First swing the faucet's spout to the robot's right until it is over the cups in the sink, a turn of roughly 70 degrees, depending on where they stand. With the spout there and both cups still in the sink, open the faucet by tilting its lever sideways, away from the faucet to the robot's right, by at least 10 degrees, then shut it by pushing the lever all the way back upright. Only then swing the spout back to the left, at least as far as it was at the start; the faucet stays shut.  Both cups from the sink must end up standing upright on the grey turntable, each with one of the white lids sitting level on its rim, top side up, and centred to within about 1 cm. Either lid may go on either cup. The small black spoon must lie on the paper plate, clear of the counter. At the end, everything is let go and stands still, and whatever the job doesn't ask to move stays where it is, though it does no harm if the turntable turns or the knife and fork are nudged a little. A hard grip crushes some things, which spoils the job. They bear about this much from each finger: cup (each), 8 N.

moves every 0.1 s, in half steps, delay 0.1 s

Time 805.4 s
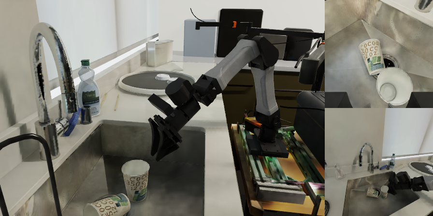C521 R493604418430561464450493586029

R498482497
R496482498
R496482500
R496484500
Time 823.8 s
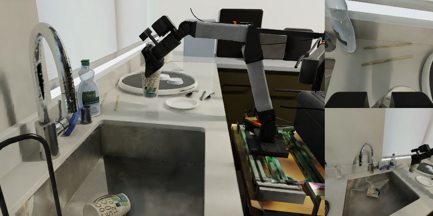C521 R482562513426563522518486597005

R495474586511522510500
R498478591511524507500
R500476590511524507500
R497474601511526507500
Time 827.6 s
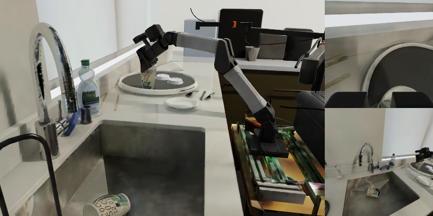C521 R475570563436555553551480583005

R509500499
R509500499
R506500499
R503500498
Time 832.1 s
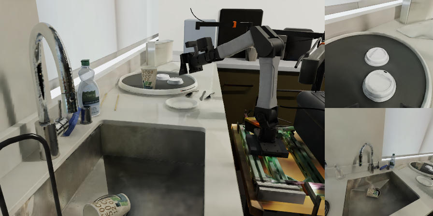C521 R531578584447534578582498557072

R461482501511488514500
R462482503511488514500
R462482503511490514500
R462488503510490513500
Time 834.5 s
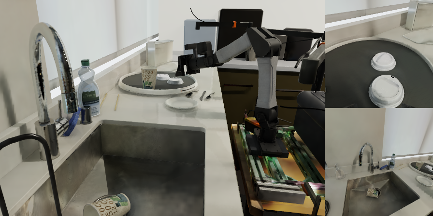C521 R527578585441527576579500561074

R504508500
R503508498
R503508498
R503508498
R503508498
R503508498
R503508498
R503508498
R492500521506502506496
R482492542515502512500
R481486545516502514500
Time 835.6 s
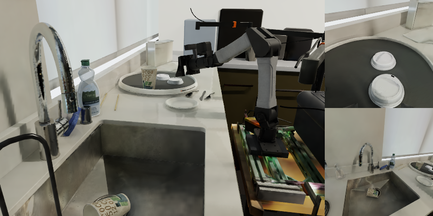C521 R526582586441528576579500561067

R479476549520502516500
R480458550523502518500
R479452553524504520500
R486454542522504517500
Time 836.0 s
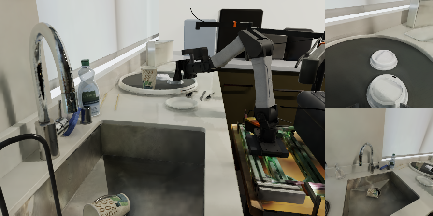C521 R523585590441525577580500561068

R490460537518502514506
R492464533515502512506
R493466535515502512500
R494470532514502510500
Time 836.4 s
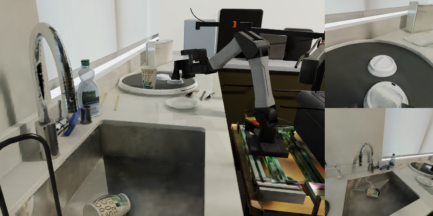C521 R522585594441521578580500560074

R493472530514502510500
R490472530514502510500
R492470529514502510500
R496466524514502510500
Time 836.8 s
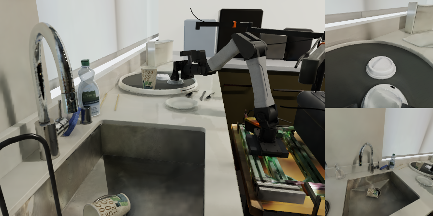C521 R520587596441519579580500560074

R498464520513502509500
R500462519511502510500
R501464516511502510500
R501466516511502510500
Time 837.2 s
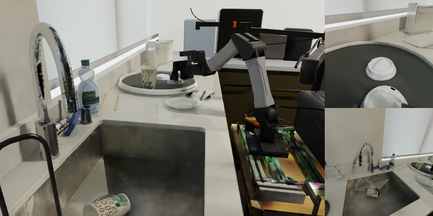C521 R520586597441519579580500560074

R501468516510502508500
R501472513510502508500
R499480510506500506500
R498490504
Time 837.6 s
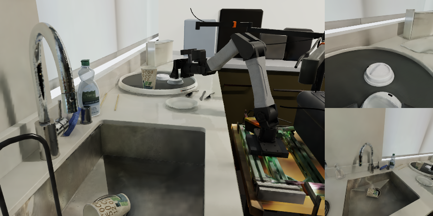C521 R520583599442513580581500559074

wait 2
R498504497
R498504497
R498502497
R499504498
R499504498
hold
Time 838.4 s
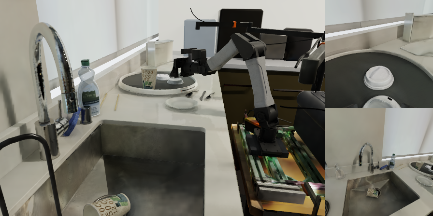C521 R520582599441512580581501559074

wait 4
R506502501499500498493
R508502505499500498493
R508502505499500498504
R507502503499502498511
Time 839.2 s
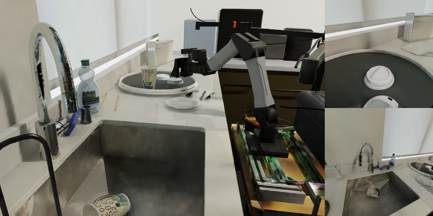C521 R520582600441512580580501559070

R506504501
R503504501
R502504499
R503504501
R503504501
R503504501
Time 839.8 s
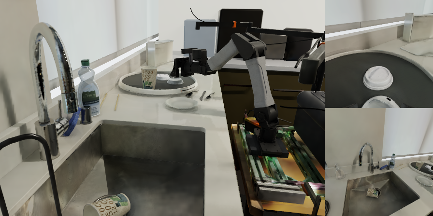C521 R521582600441512580581501559073

hold
hold
hold
hold
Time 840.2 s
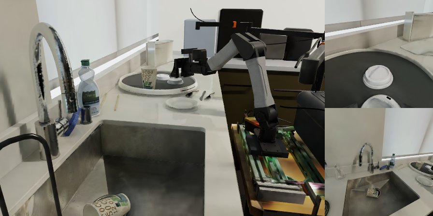C521 R521583600441513580581501559073

R500498500500500500494
R500498500500500500494
hold
hold
hold
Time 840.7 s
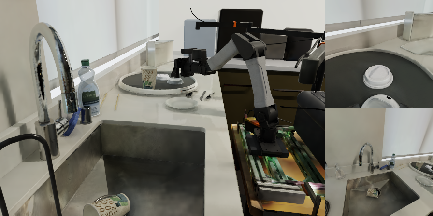C521 R521583600441513580581501559068

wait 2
R500498500501500502507
R500498500501500502507
R500498500501500502505
hold
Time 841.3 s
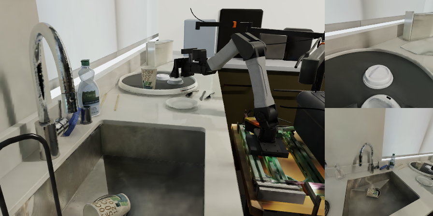C521 R521583600441513580581501559074

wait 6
R495502508
R489506516
R488512522503502501500
R484514524
R490514518
